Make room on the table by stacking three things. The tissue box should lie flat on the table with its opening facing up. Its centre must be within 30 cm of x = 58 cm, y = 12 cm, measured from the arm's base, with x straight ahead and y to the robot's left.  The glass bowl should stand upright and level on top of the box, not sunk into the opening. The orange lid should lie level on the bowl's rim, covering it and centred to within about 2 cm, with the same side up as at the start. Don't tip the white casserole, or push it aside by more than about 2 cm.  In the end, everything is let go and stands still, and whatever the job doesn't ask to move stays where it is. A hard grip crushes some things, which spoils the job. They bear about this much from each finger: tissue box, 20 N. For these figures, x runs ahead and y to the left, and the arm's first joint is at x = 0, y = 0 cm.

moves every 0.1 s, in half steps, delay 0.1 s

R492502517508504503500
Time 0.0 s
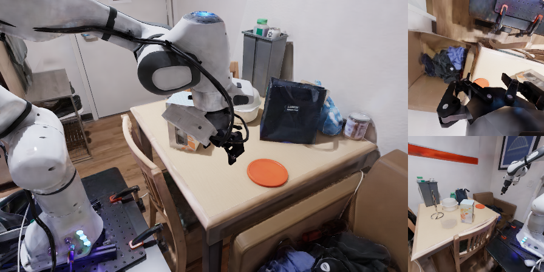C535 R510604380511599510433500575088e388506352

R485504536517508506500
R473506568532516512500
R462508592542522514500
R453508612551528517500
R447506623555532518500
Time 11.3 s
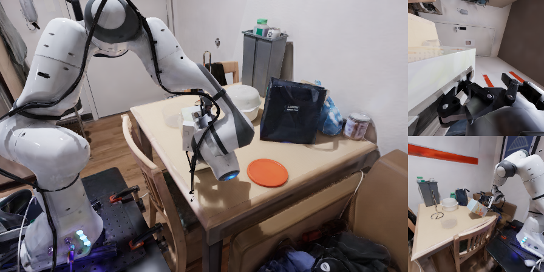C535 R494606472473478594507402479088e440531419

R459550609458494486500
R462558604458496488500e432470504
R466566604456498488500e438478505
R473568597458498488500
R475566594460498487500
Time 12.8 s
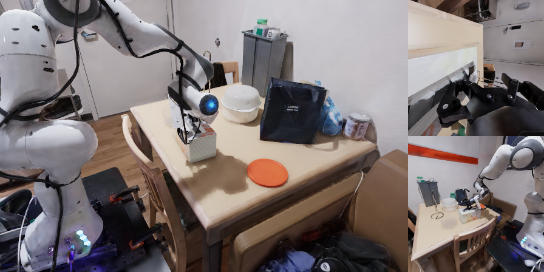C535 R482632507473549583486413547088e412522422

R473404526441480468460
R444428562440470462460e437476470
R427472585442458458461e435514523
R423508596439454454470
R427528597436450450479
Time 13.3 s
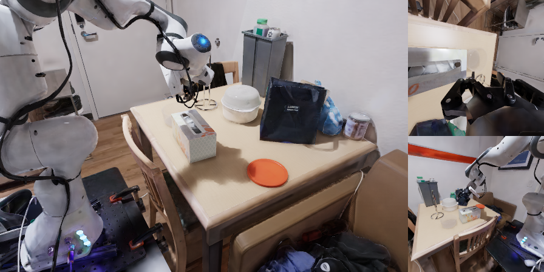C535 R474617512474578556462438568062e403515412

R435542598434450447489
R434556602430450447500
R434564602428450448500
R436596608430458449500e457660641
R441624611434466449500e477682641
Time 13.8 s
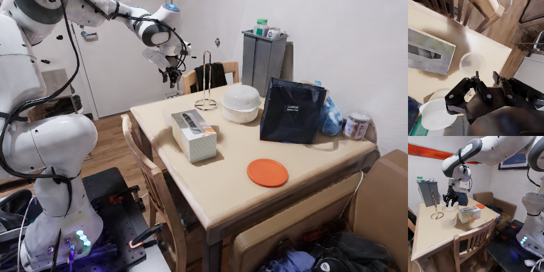C535 R459617529486596525430473566046e393524424

R459640595446478459500
R478644576455488468500
R502614542467496478500
R512580516474498488500
R512550498479498495500
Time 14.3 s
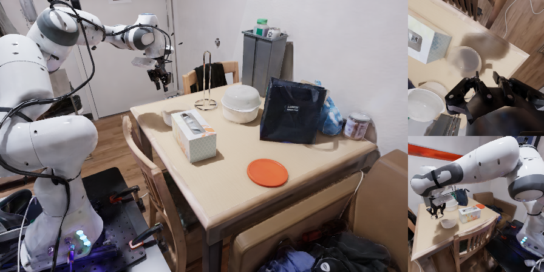C535 R449633548509600500419507558046e388547441

R505532489482498499500
R498528486484498500500
R494532485484498500500
R492534489486498500500
R493530493490498499500
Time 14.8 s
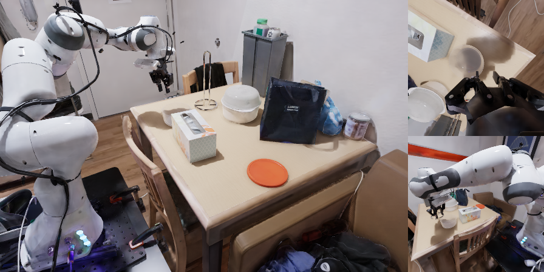C535 R451635548510599496419510558046e390551444

R496520499
R498506500
R498496500
R500490500
R500490498
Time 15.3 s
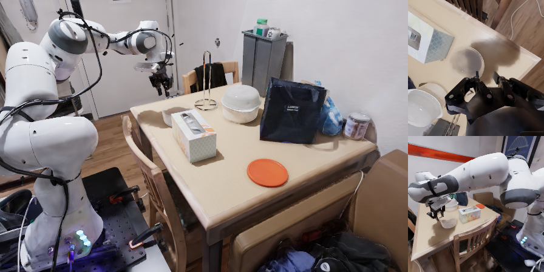C535 R450640547511599491419514556046e391555445

R499494496
R497496494
R495496495
R495496495
R495496495
R495498495
R495500495
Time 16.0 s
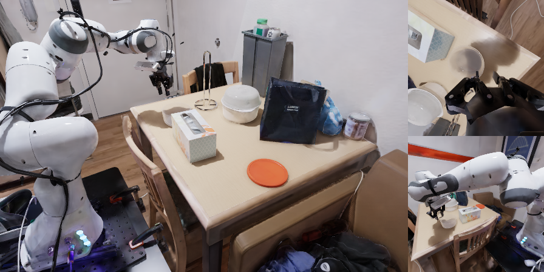C535 R450639548511599492419514557046e391554445

R495502495
R495502497
hold
hold
hold
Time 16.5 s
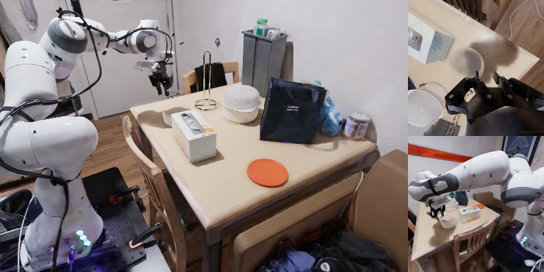C535 R450639547510599491419513557046e391554445

hold
R504500501
R504500501
R503500504
R503500504
R503500504
R502522500
R503546495
R505574491
R505594489
R507600493
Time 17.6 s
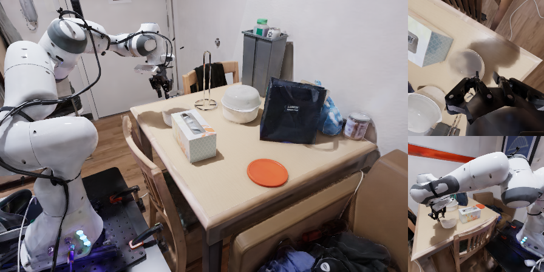C535 R450644545509599491419513557046e390554445

R510598497
R510582503
R511568507
R510544511504498499460
R508528513504500499460
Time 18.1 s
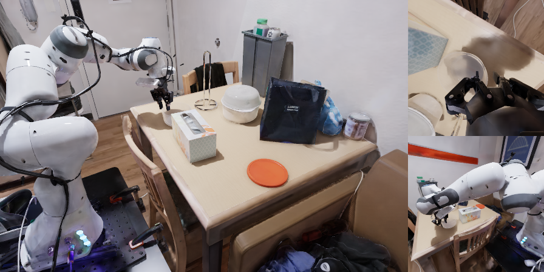C535 R450658542510599490419514557045e389558446

R508516513504500499460
R508512513506500501466e506508503
R508512513506500501475e508508503
R506512511504500501485
R503512508502500502491
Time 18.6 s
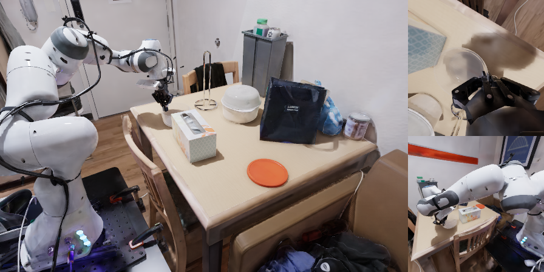C535 R451659543511599491419514557009e389559447

R501512506502498502492
R501512506500498502492
R501512506500498502492
R501512506
R501512506
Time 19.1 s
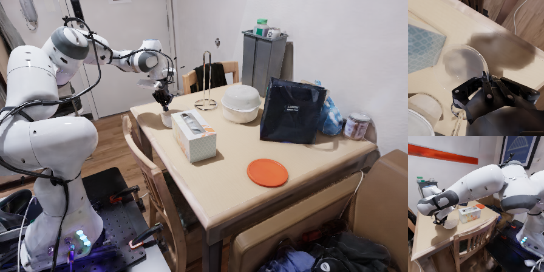C535 R451659543511599492419514557008e389559447

R501512504
R501512504
R501490504
R501470504
R501430504
R501388504
R501344504
R499314496
R506308471
R513316448e505394447
R529364403494500499492e490382431
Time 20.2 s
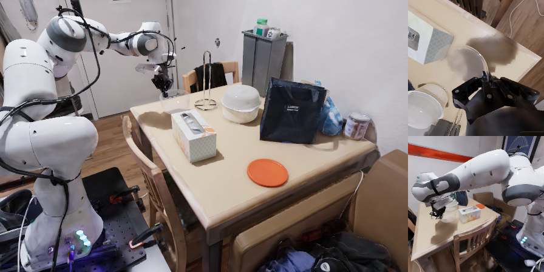C535 R452637546510599495419511557008e390551443

R541410363494500499492
R549452330494502501492
R551478319
R547490316
R545492318
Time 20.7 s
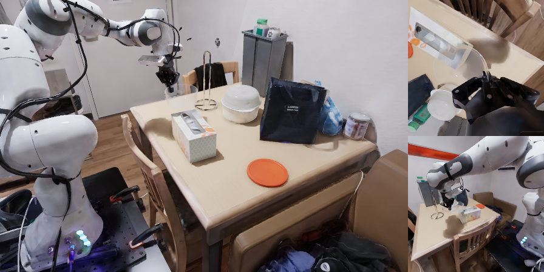C535 R463626525511599492420513558008e389534433

R538488329e514392387
R536484341e528398387
R525482373503496504492
R514480401505496505492
R504478441505496503492
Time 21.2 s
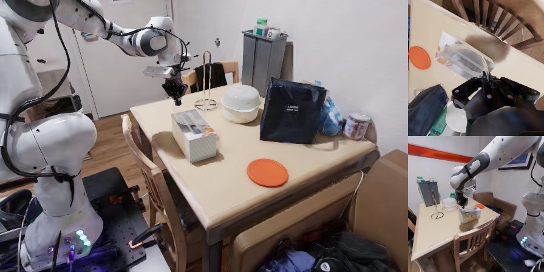C535 R473627497512599490420515558008e389522420

R499478468
R498476488
R503476495
R508474497
R509474495
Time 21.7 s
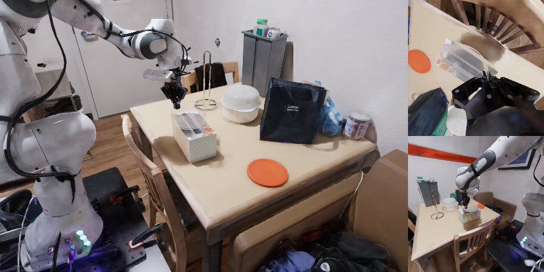C535 R472628492510599492419513557008e391517415

R507476495
R504484497
R500492498
hold
hold
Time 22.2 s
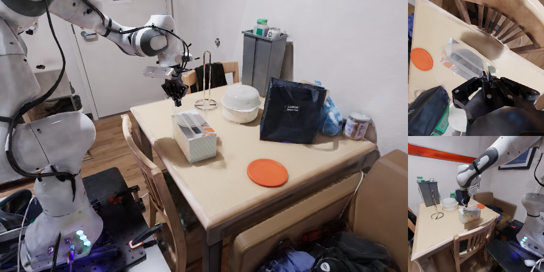C535 R473624492511599493418513556008e391516412

hold
hold
hold
R504500501
R504502501
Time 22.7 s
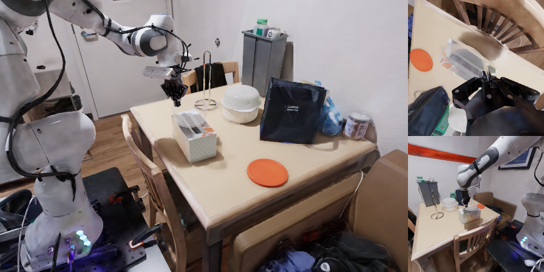C535 R472624492510599493419513557008e392515412

R504502501
R504502501
R504502501
R509512505
R514524510
R512530510
R510534511
R506524511500500502536
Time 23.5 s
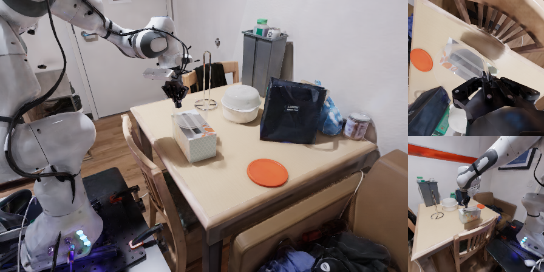C535 R473627492512599492419514557008e392516413

R504516512500500502536
R502508512501500504534
R499510508501500504525
R497514505501500506517
R494516503501500506508
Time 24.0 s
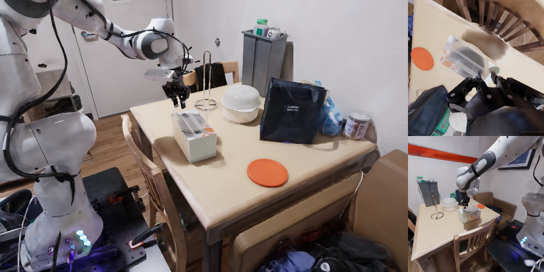C535 R475627493513599492419515557040e392517415

R494514501
R496510501
R498504500
hold
hold
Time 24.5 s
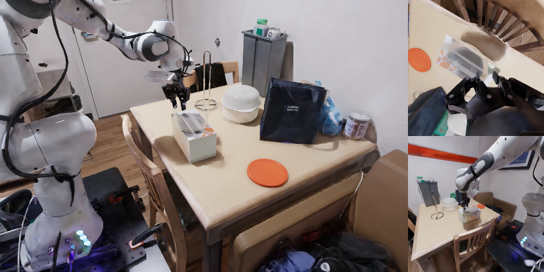C535 R474629493511599493419513558044e392518416

hold
hold
R494470501498498502500
R490442503
R511412494498488502500
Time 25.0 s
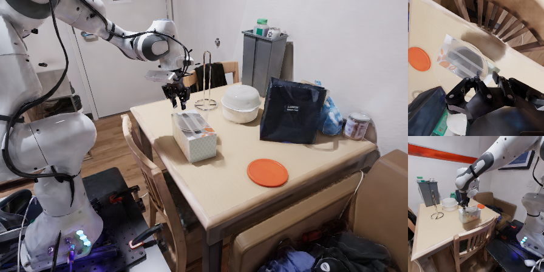C535 R474629494511599493419513557044e391518416

R532392481500478502500
R578416453501462506500e568456438
R615448429502450512500e589462447
R645478411500444514500
R659492407502440514500
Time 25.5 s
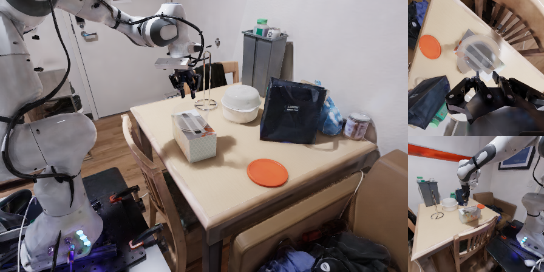C535 R488615489512599494409513540044e398515412

R659494413502438512500
R653494424502436512500
R650496434502436512500
R655500436501436510500
R653530440499440508500e608554537
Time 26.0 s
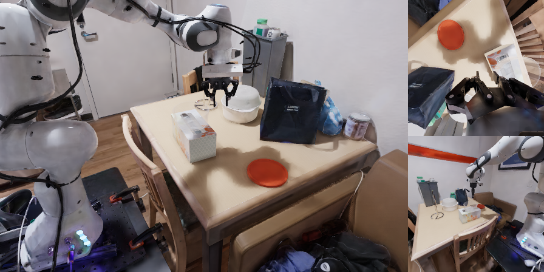C535 R520614471505600499400505502044e417516413

R648562445497444506500e613570543
R618610461497454505500
R589644475496464503500
R567664489494472501500
R558670496496476499500
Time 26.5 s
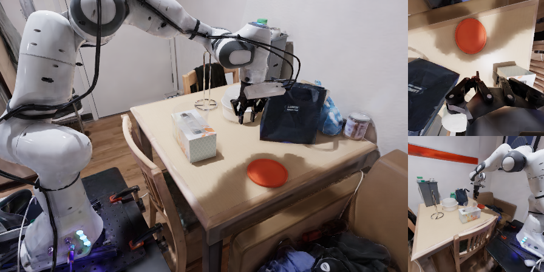C535 R542629459499600501404499472044e435527418

R553644501497480496500
R549616501499484494500
R539564505499490494500
R529524508501494492500e518518499
R520498513501498492500e507500495
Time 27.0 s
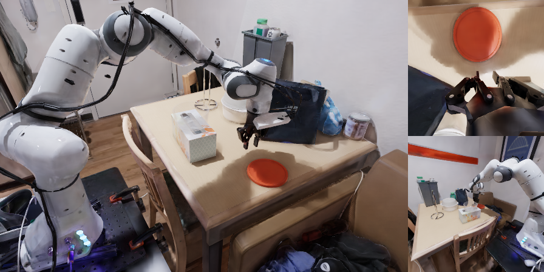C535 R548654457496600499408496461044e445540424

R516488512503498492500
R511486507501500494500
R508488503499500494500
R504490501
R500490500
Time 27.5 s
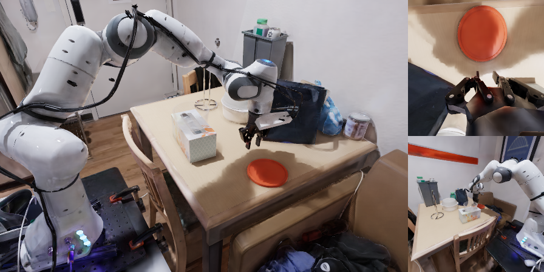C535 R550654458499600500408499460044e447541424

R498492498
R496496499
R495498497
R494502497
R494502497
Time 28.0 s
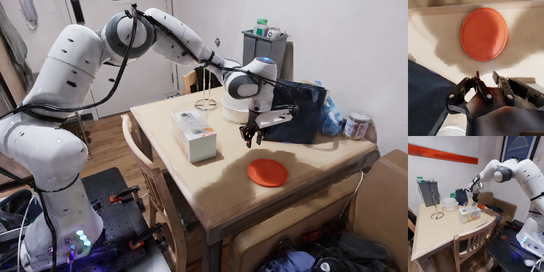C535 R551653458500600500408500460044e446540423

R495502497
hold
hold
hold
hold
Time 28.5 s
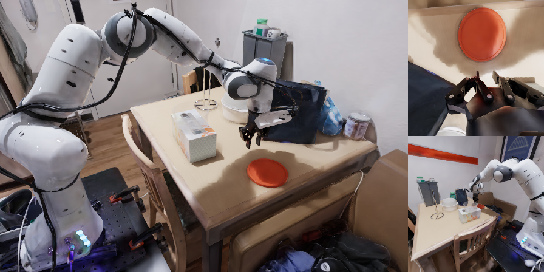C535 R550653458499600500408499461044e446540423

hold
R502520502
R506540501
R510562503
R518578501
R522578501
R523572503
R523558507
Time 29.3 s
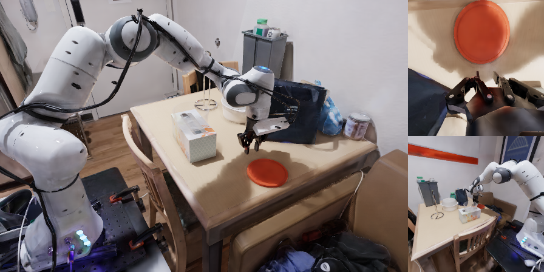C535 R549662457499600498408499461044e448543424

R524548511
R522534511
R522526511
R522520511
R520516511
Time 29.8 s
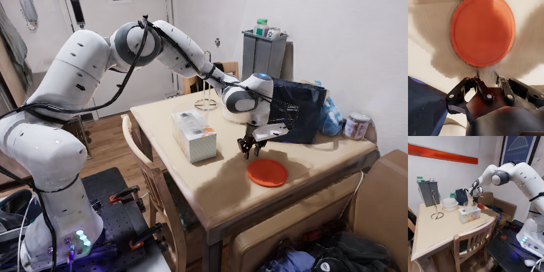C535 R550667457499600498408499461044e450546425

R519516509
R519516509
R517516506
R513514504
R506508501
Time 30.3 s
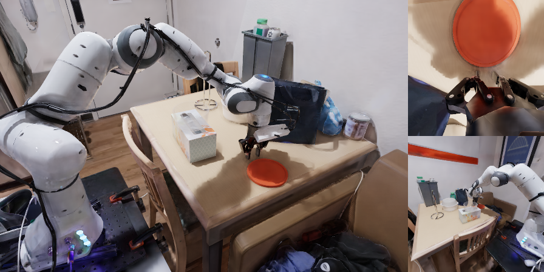C535 R552669458500600499407500462044e451548426

hold
R496496501
R494494499
R494494497
R494494497
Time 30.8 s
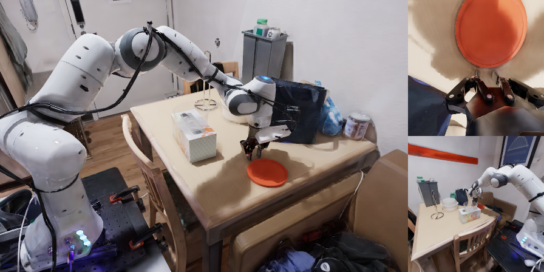C535 R553670459500600500408500461044e451550426

R494494497
R494494497
R494494497
R496494499
R496494499
R496494501
R496494501
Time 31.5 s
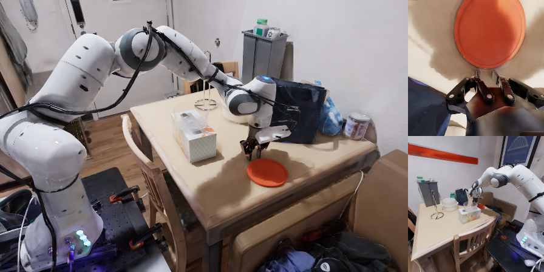C535 R553670458500600499408499461044e451550426

R496496501
R496498501
R501498490
R507498481500504500500
R515500466500506500500
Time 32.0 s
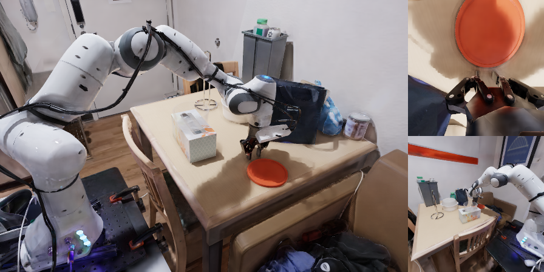C535 R553669459500600500408499461044e451550426

R522502453500510500500
R526504444500512500500
R530504437502512500500
R530506437502512502500
R526506440502512502500
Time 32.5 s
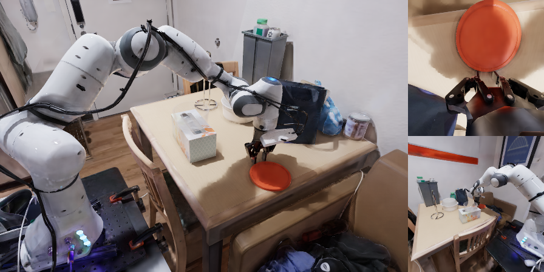C535 R557668451500600499406500465044e453549424

R521506451502510502500
R517506461500508500500
R509490477503508504500
R502474488505510507500
R503460481513522518492
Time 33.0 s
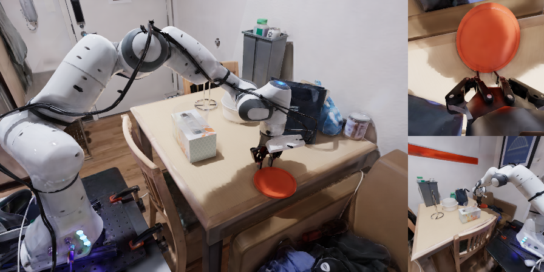C535 R561667442499600499404499471044e456549421

R508448473520534527492
R516448455528548539494
R522454442532558544500e577512404
R524462438535562548500
R524468440535564550500
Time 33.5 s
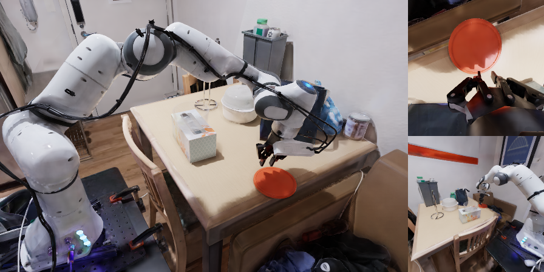C535 R560658434480597516402481491036e463548411

R524474444533564550500
R527482446532564552500
R529496447530562552500
R529506445528562555500
R530518441528562555500
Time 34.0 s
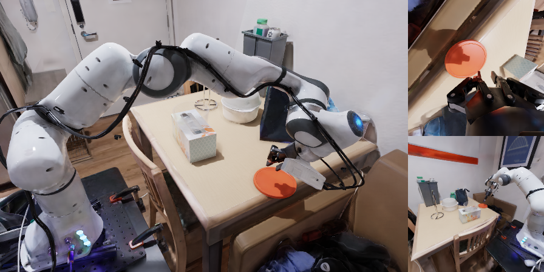C535 R561649421464579550416450519036e474552392

R530522437528560557500
R529530435530560556500
R529534431530560558500
R528542429530560558500
R526546428530560558500
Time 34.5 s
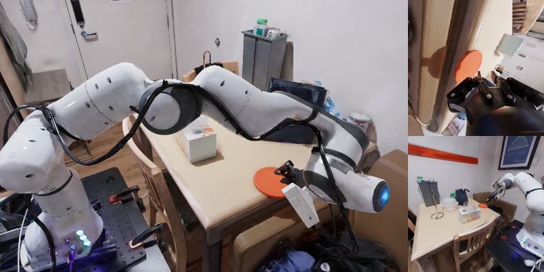C535 R564649409466553578447421530036e481563374

R526548430530558558500
R524550430533558560500
R522546438530550554500
R517542445527546549500
R509534466517530536500
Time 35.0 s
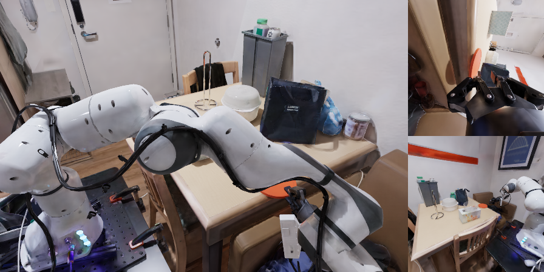C535 R569655395485526595483404524036e483572360

R504524485510516527500
R502516502503508520500
R503514508500504516500
R501516506500504512500
R500518502498504512500
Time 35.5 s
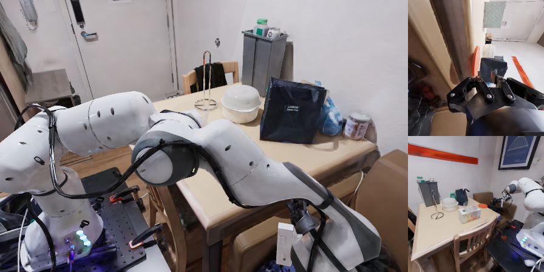C535 R569656392492519598494402518036e483575356

R502518498497502510500
R502518498499502506500
R502516498
R504512497
R505508495
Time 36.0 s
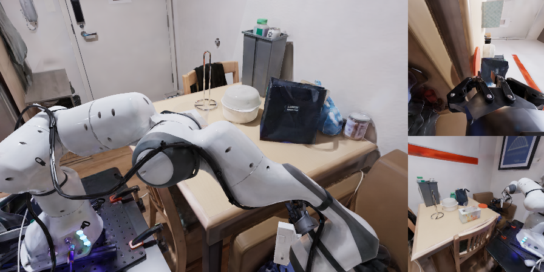C535 R569658392492518598499402518036e483576356

R505502495
R506500497
hold
hold
hold
